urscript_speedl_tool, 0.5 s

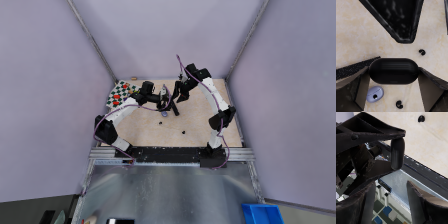R 21 666 471, -67 74 2, 74 67 3, 46. L -23 727 468, 91 41 2, 4 -3 -100, 69. Camera 974, -3 87 49, 100 4 0

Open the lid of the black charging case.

speedl(in_tool([0.001, 0.001, 0.000, 0.00, -0.01, 0.00]), a=5) # right
rq_move(119) # right
speedl(in_tool([0.000, 0.002, 0.001, 0.00, 0.00, 0.00]), a=5) # left
rq_move(175) # left
